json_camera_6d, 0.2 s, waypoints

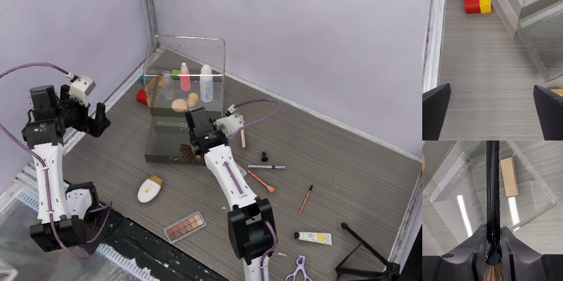R -24 4 1234, 12 -14 98, 64 77 4, 16. L -342 -75 1170, 44 -36 82, 86 44 -27, 89. Camera 1215, 0 -54 -84
{"right": {"position": [-0.024, 0.004, 1.234], "rotation": [0.762, -0.621, -0.185, 0.636, 0.770, 0.035], "gripper": 0.016}, "left": {"position": [-0.342, -0.075, 1.170], "rotation": [0.266, -0.825, -0.499, 0.857, 0.439, -0.269], "gripper": 0.089}}

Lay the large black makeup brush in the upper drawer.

{"right": {"position": [-0.045, -0.017, 1.246], "rotation": [0.853, -0.441, -0.278, 0.465, 0.885, 0.022], "gripper": 0.000}, "left": {"position": [-0.342, -0.075, 1.170], "rotation": [0.267, -0.825, -0.499, 0.857, 0.440, -0.269], "gripper": 0.089}}
